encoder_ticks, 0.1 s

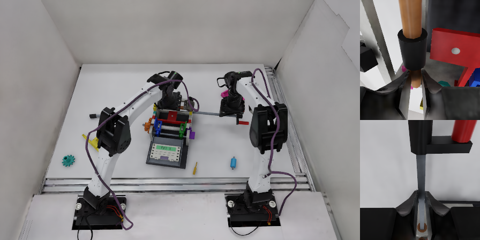R joints 8 117 97 -71 3 106, 392 -223 87, 1 -5 -100, -99 13 -2, 9. L joints -36 130 120 -63 -3 64, 431 50 105, 28 -13 -95, -94 14 -30, 17. Camera -170 -14 946, 53 -1 -85, -1 -100 0
2137,3374,3156,1242,2084,3252,9,1638,3526,3416,1333,2015,2781,17

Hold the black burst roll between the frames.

2139,3378,3158,1230,2082,3271,0,1640,3517,3419,1329,2020,2780,0
